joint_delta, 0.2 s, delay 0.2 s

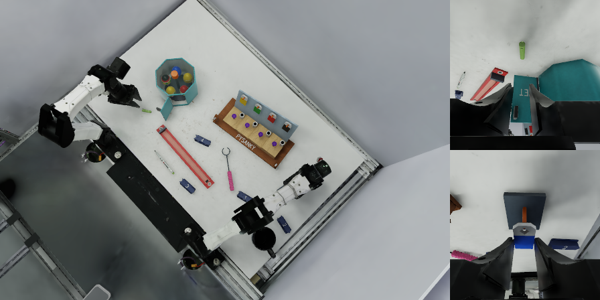R joints -12 133 117 -74 0 -3, 412 -394 63, 1 0 -100, -15 -99 0, 29. L joints 16 70 48 -66 8 -107, 208 308 103, 7 -12 -99, 84 55 -1, 27. Camera 116 -321 1487, 15 16 -98, 72 -70 0

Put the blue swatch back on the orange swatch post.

R498506500506495499471 L500500500500500500499
